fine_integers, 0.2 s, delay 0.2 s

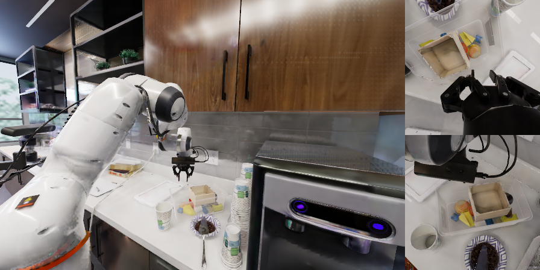R 617 163 169, 6 5 -100, -54 84 1, 46. Camera -71 -410 558, 84 53 -10, 53 -85 2
61676,16301,16880,-8659,29466,531,4597

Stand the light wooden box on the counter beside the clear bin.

58684,6424,19324,-13656,26904,915,4628
